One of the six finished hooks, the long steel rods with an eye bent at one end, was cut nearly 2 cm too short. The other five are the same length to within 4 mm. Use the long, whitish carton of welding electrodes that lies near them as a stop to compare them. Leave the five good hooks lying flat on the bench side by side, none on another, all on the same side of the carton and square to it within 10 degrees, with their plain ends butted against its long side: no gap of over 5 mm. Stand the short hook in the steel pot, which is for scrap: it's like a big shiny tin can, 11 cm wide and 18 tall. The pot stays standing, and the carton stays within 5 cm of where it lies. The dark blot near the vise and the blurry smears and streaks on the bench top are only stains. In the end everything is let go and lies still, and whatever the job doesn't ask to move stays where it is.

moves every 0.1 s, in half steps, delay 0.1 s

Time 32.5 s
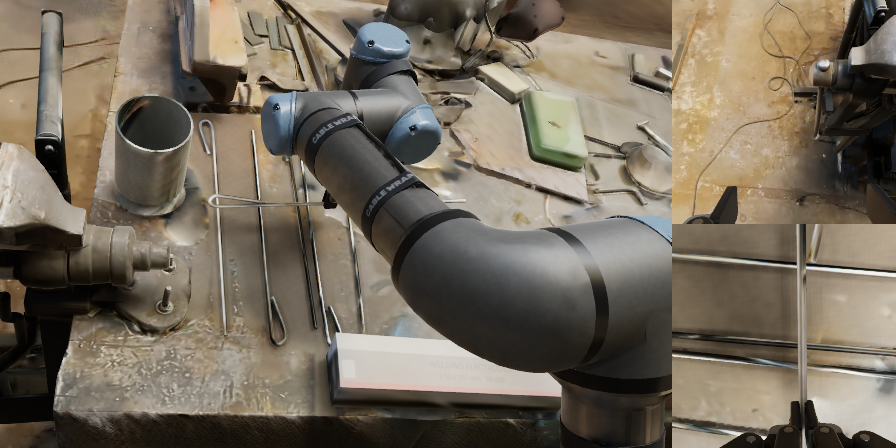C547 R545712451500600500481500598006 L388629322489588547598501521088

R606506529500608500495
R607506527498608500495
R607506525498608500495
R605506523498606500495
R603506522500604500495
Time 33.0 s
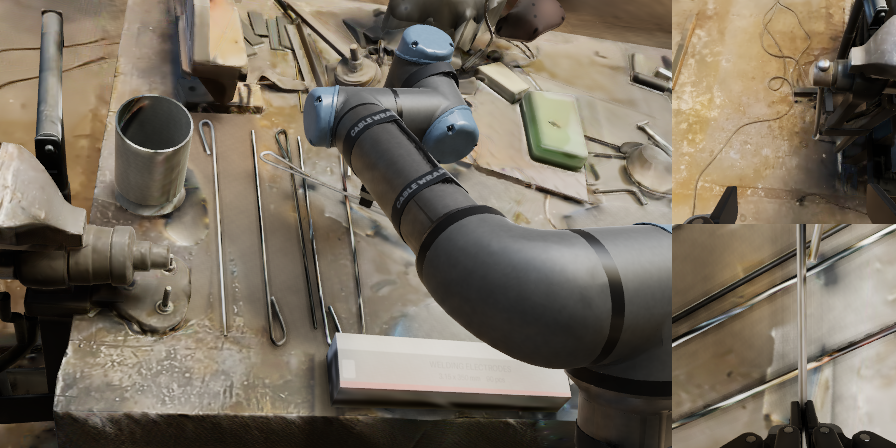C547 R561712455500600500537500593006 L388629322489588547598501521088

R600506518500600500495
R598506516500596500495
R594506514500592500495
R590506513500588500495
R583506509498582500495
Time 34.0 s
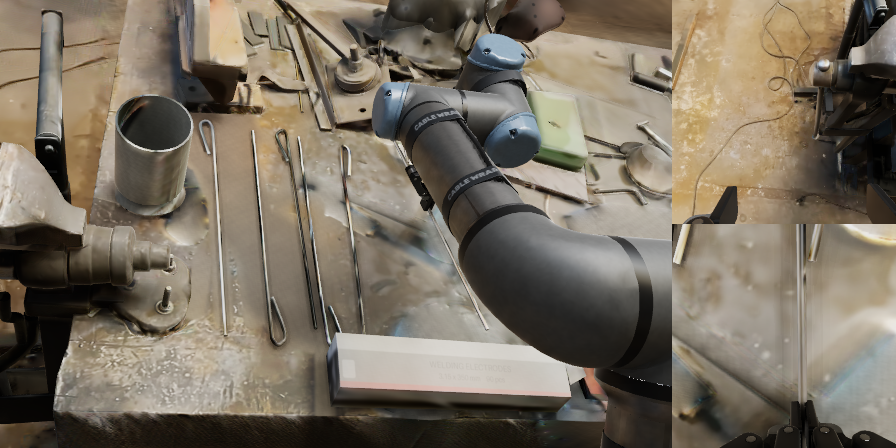C547 R588712459500600500596500527006 L388629322489588547598501521088

R536504502500534500495
R526504501500524500495
R516504500500516500495
R508504499498508500495
R504504500
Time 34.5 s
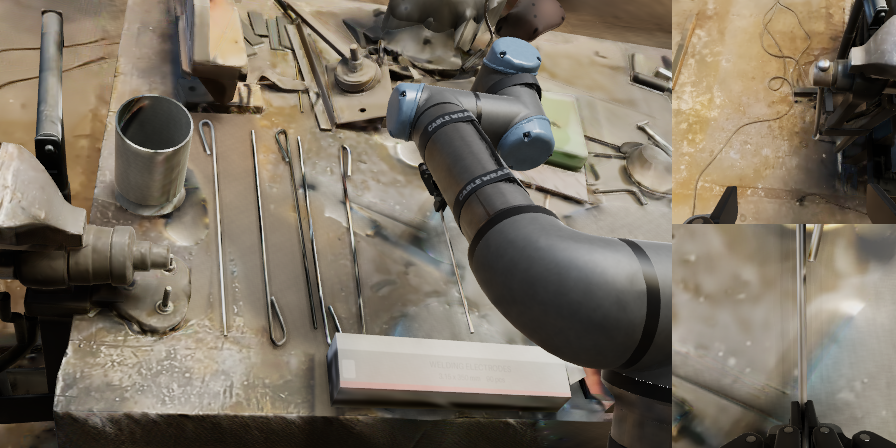C547 R593713460500600500599500510006 L388629322489588547598501521088

R502504500
R500504500
R500504500
R498504500
hold
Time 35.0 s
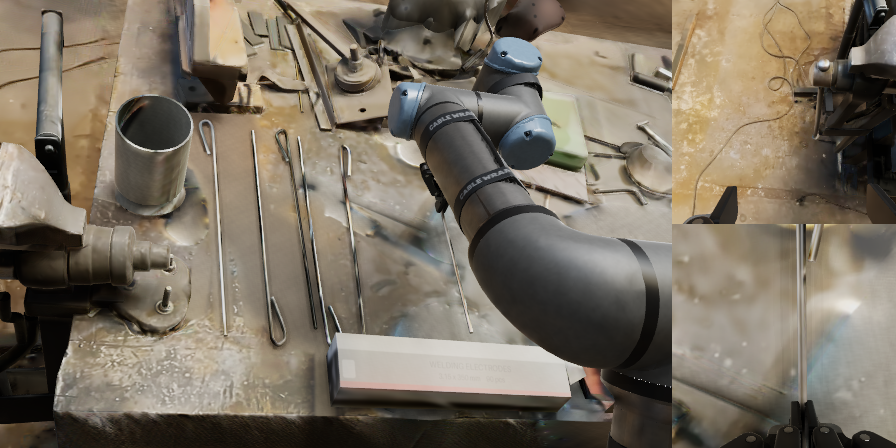C547 R593713460500600499600500509006 L388629322489588547598501521088

hold
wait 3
R505508493502500500495
R511516487
R514520482504500500495
R514522478
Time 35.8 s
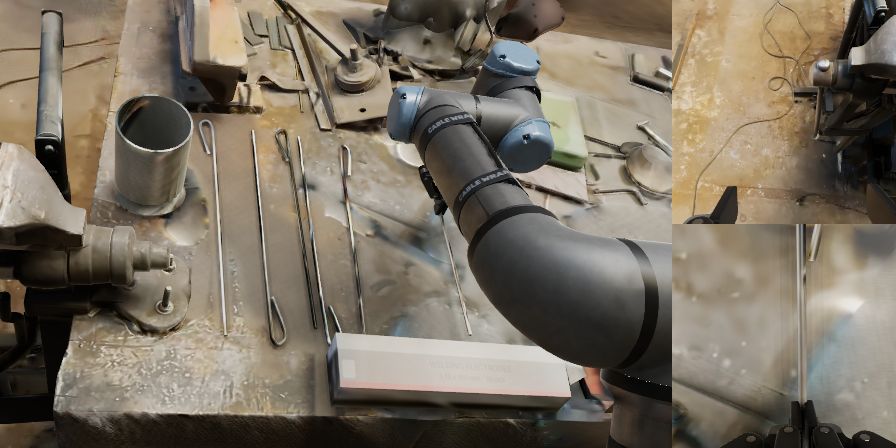C547 R593714459500600499600500509006 L388629322489588547598501521088

R512526477
R509526475
R507526475
R506522477
R504518479
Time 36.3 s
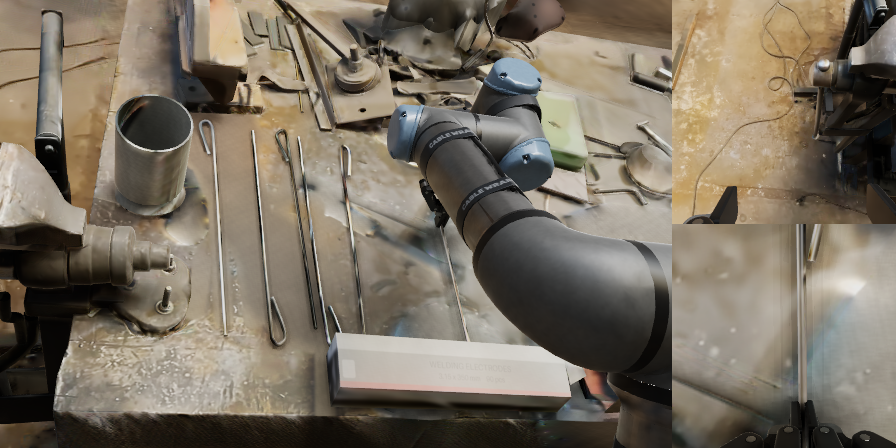C547 R595719456500600501600500509006 L388629322489588547598501521088

R504512481
R505508485
R503504488
R503502492
R503500494
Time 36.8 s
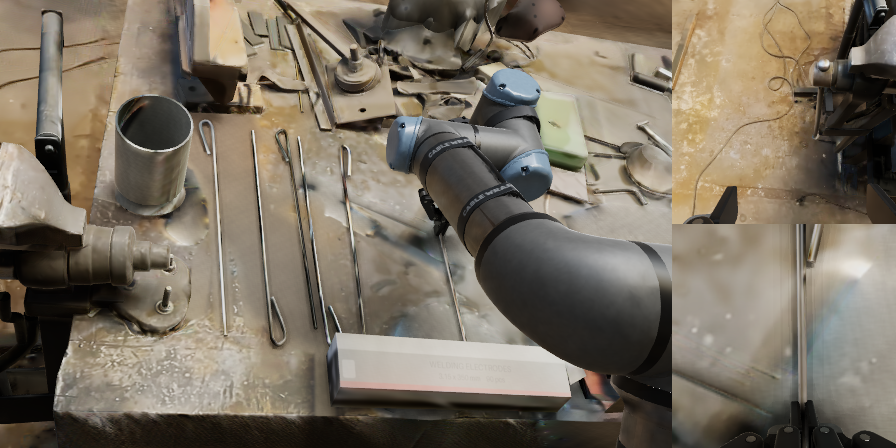C547 R595721453500600501600500509006 L388629322489588547598501521088

R504498496
R504498498500500500521
R504498498500500500521
R502498500500500500521
R502498500500500500521
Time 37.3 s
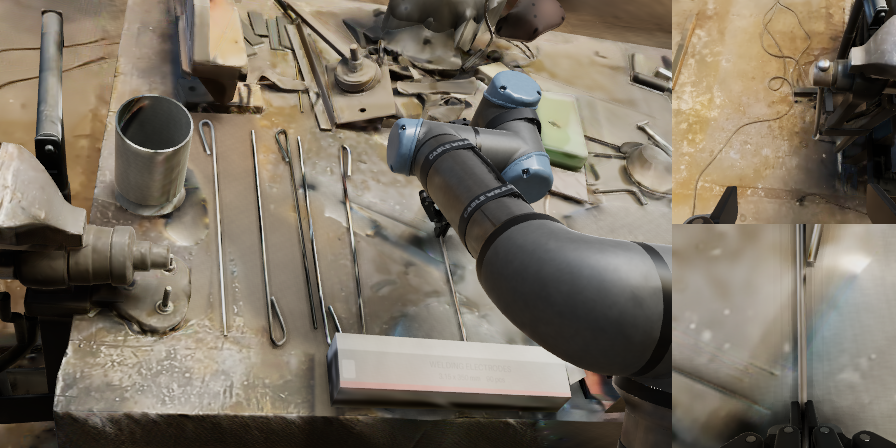C547 R595721453500600501600500509008 L388629322489588547598501521088

R500498500500500500516
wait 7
R500488500
R500476500
R500476500
R494470499
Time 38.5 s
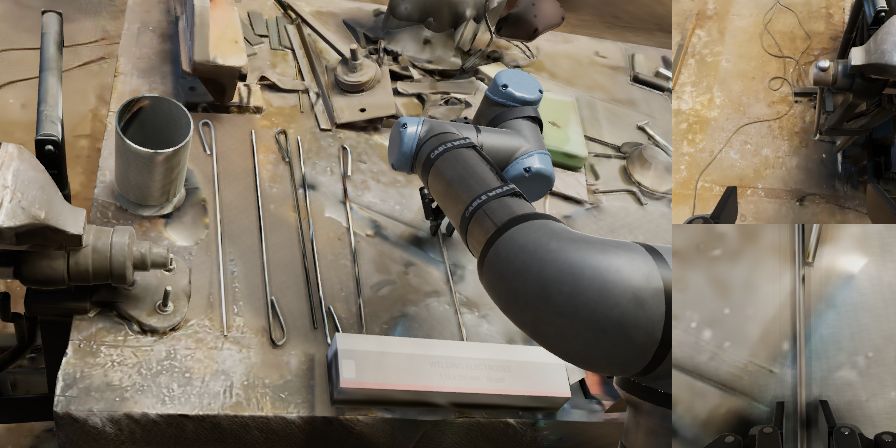C547 R595720453500600501600500509027 L388629322489588547598501521088

R488468497
R481464496
R479462494
R483470496
R488480497
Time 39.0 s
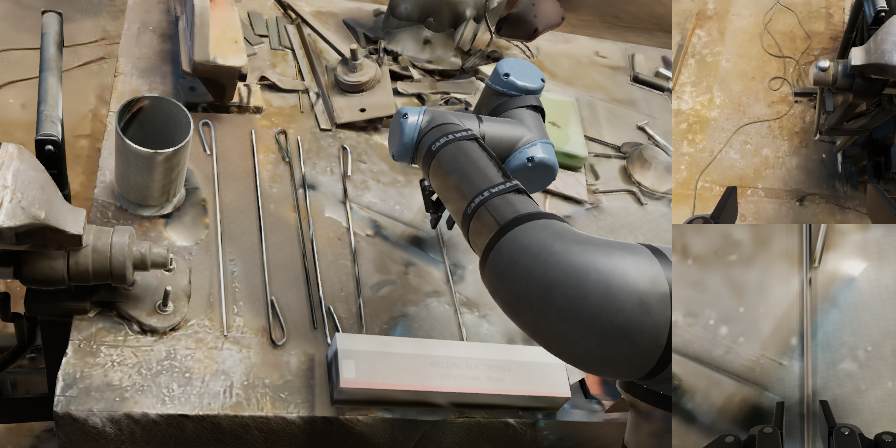C547 R594715452500600501600500509027 L388629322489588547598501521088

R494488499
R496494500
R498496500
hold
hold
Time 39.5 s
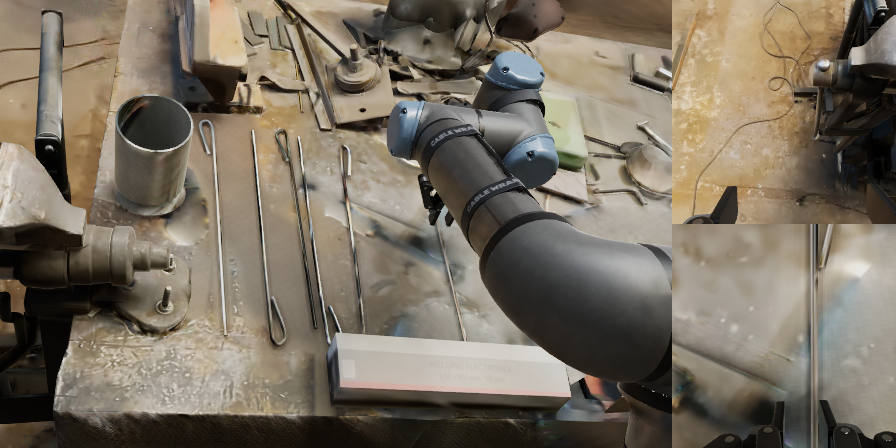C547 R592713452500600501600500509027 L388629322489588547598501521088

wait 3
R468502499
R381502492
R266502476498496500500
R282502476
R203502450498494500500
R272502455
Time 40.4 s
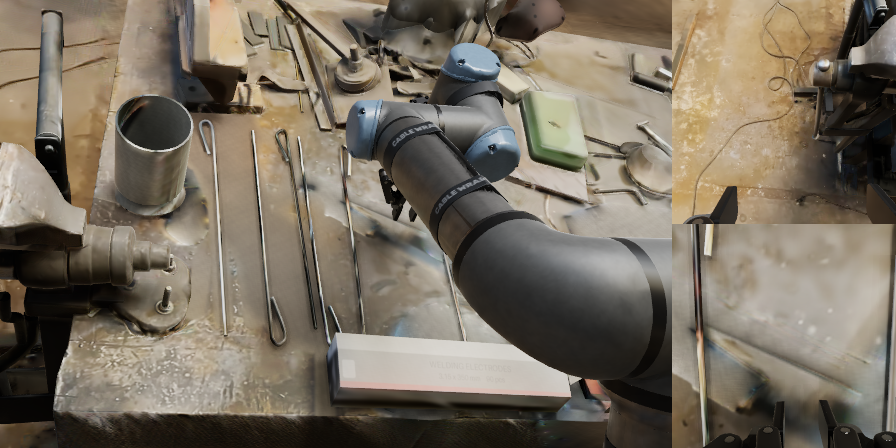C547 R572713451500600501599500510027 L388629322489588547598501521088

R221504428498494500500
R289504439
R269504421
R301504424498496500500
R353502441
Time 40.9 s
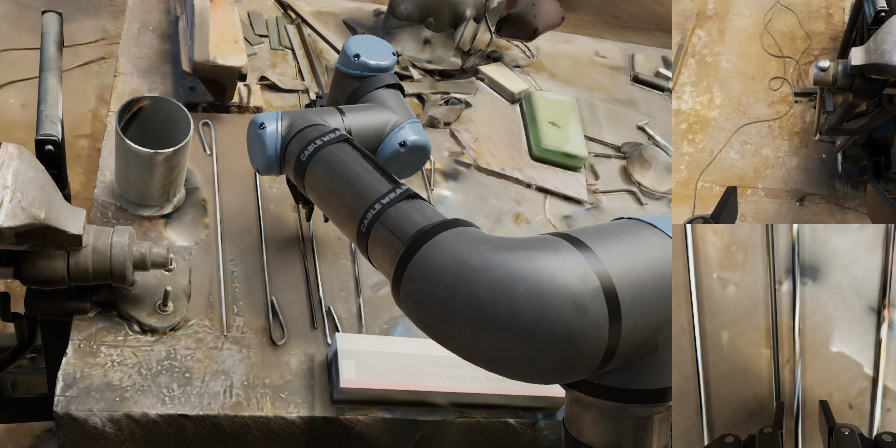C547 R536713442500600500599500513027 L388629322489588547598501521088

R403502458
R447502475
R474502487
R489502493
R496502496
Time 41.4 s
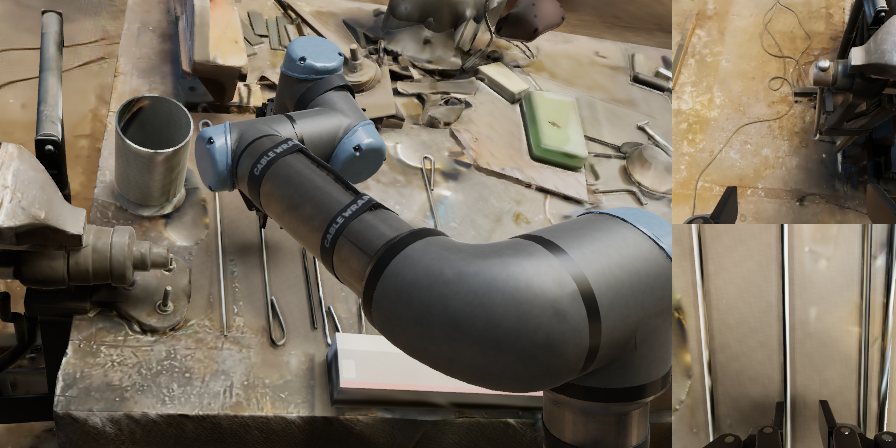C547 R521713436500600499599500514027 L388629322489588547598501521088

hold
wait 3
R496510500
R492522499
R488532497
R486534497
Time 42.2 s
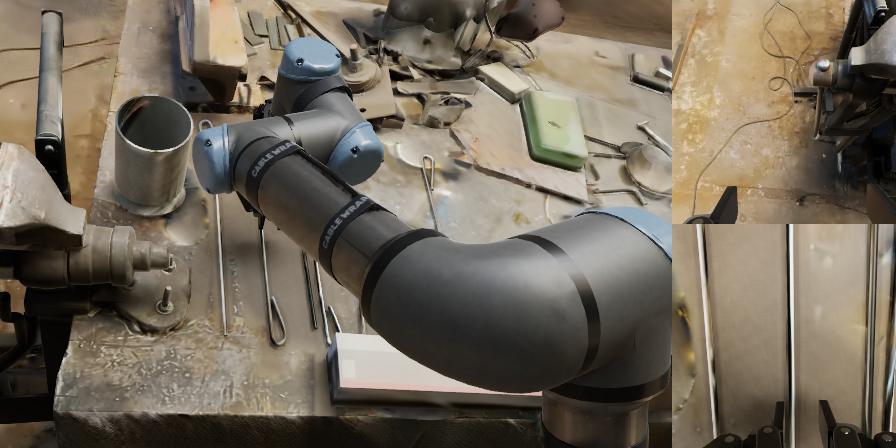C547 R520714436500600500599500514027 L388629322489588547598501521088

R490536497
R494536499
R496532498
R498528498
R500522498
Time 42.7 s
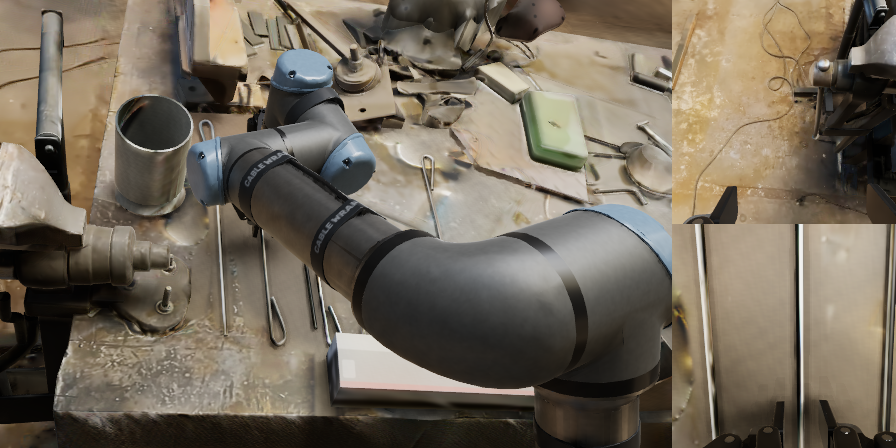C547 R519718435500600500599500514027 L388629322489588547598501521088

R500516500
R500512500
R500510500
R500508500
R500508500
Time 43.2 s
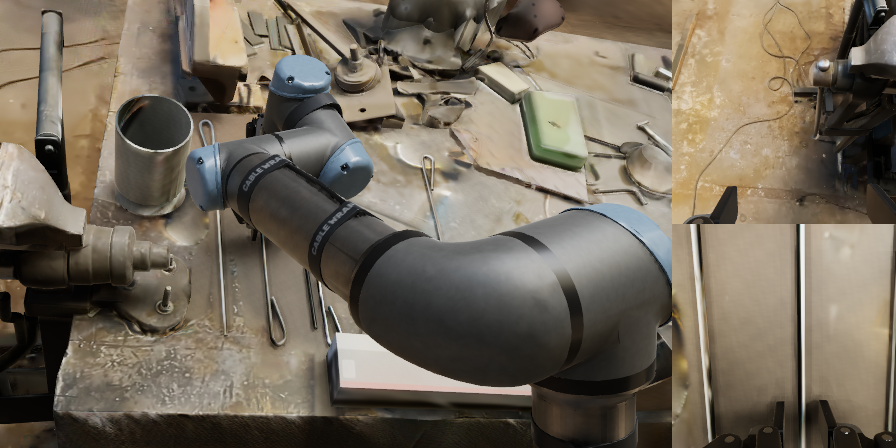C547 R519720435500600500599500514027 L388629322489588547598501521088

R500506500
R500504500
R500502500500500500474
R500500500500500500474
R500500500502500500474
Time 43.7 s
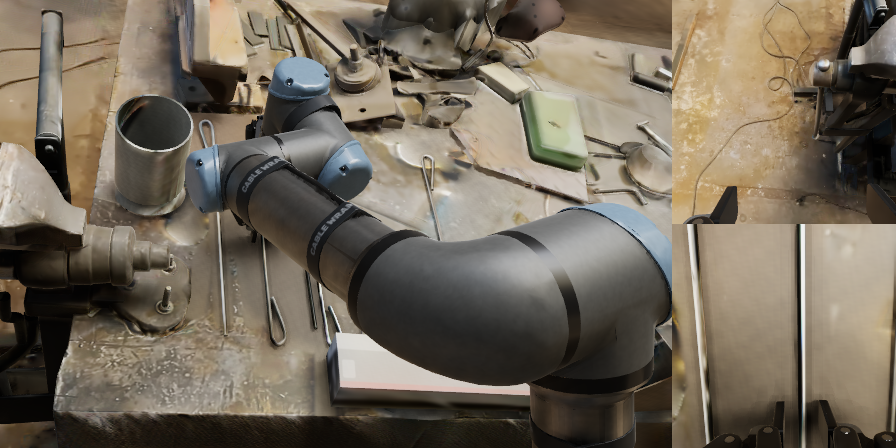C547 R519721435500600499599500514027 L388629322489588547598501521088

hold
R500498500500500500483
R500498500500500500495
R500498500500500500495
R500498500500500500495
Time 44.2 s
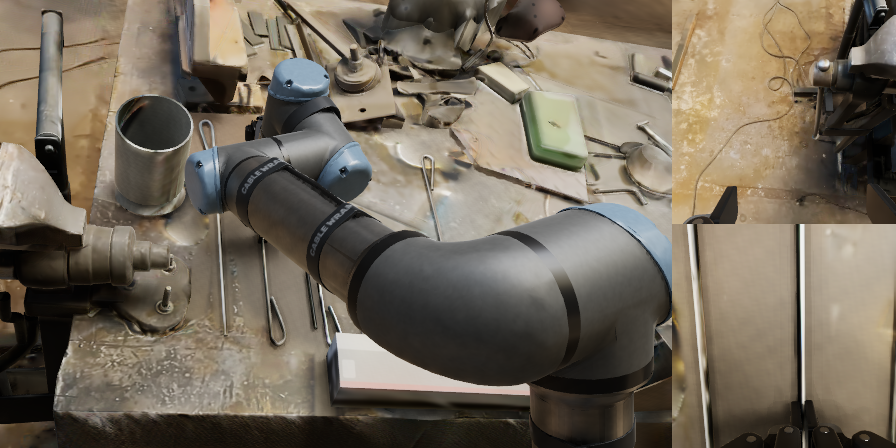C547 R519721435500600500599500514006 L388629322489588547598501521088

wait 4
R500486502
R500474504
R499462508
R499462508
R503466510500512500495
R507470511500526500495
R511474513500538500495
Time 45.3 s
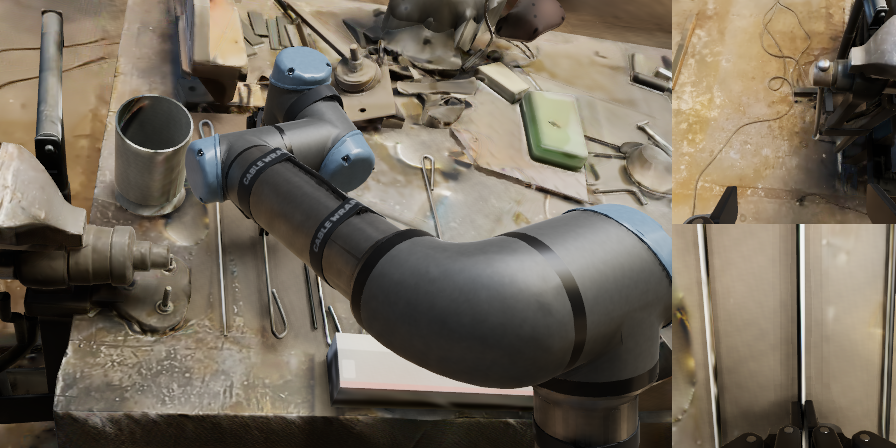C547 R518717436500600499599500513006 L388629322489588547598501521088

R513474513500548500495
R516476514500552500495
R516476514500554500495
R511482511500542500495
R509486509502528500495
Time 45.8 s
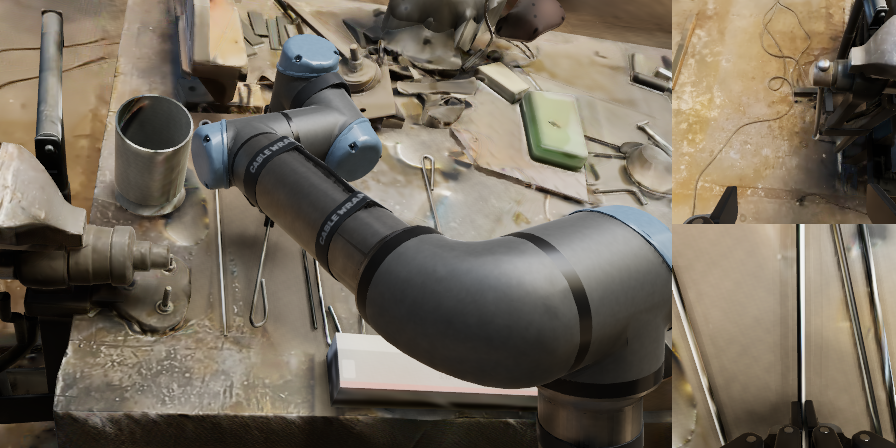C547 R520713438500600499599500489006 L388629322489588547598501521088

R505492506502516500495
R502494504502508500495
R502498504
hold
hold
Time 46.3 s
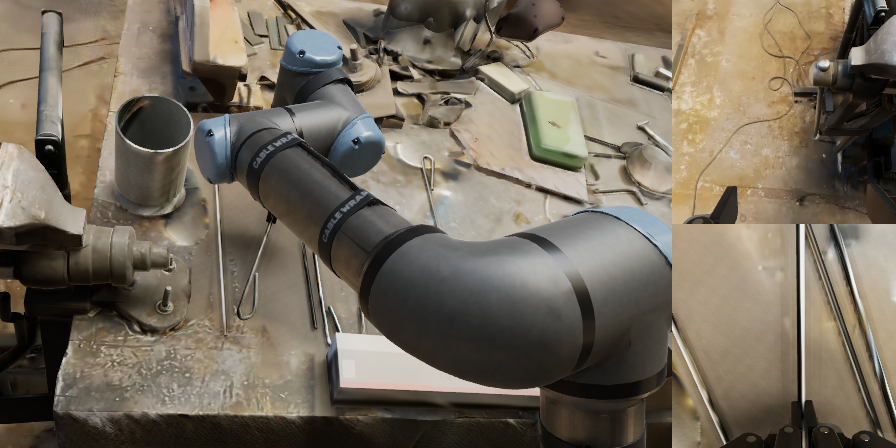C547 R521712438500600500598500480006 L388629322489588547598501521088

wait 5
R502500500498504500495
R506500501498510500495
R511500505498518500495
R515500509500528500495
R519502512500536500495
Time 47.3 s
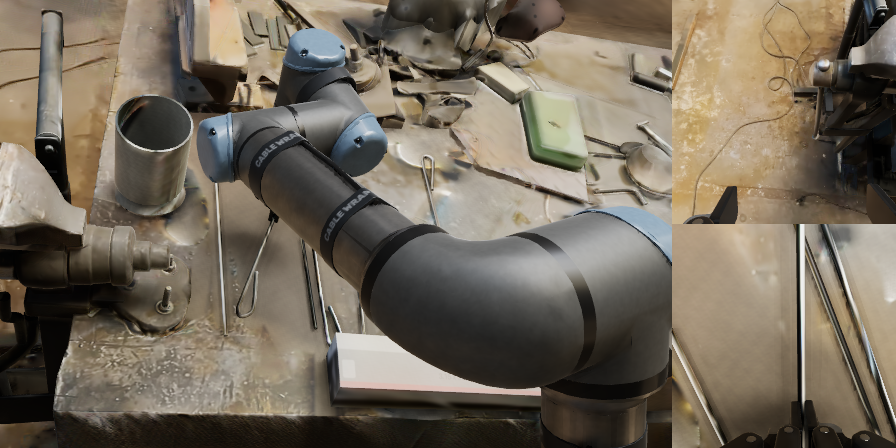C547 R522712439500600500597500476006 L388629322489588547598501521088

R526502515500544500495
R530502517500552500495
R534502521500558500495
R538502522500566500495
R543502524500572500495
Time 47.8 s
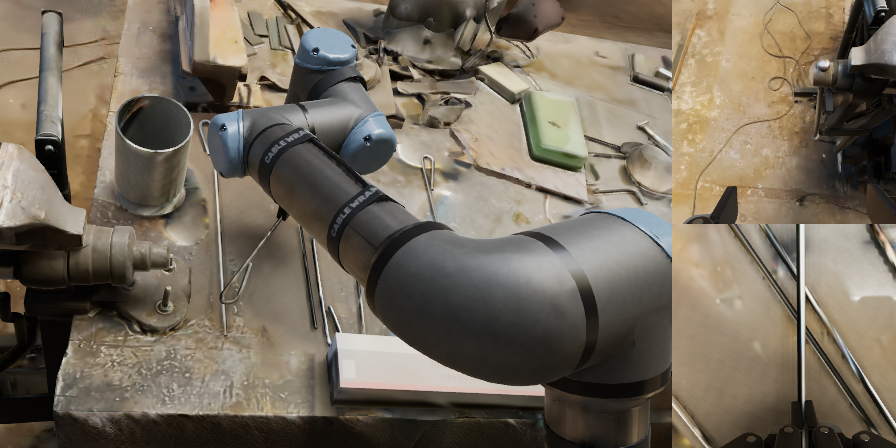C547 R526712441500600500589500454006 L388629322489588547598501521088

R547502525500578500495
R551502525500582500495
R555502526500586500495
R557502526500590500495
R559502528500594500495
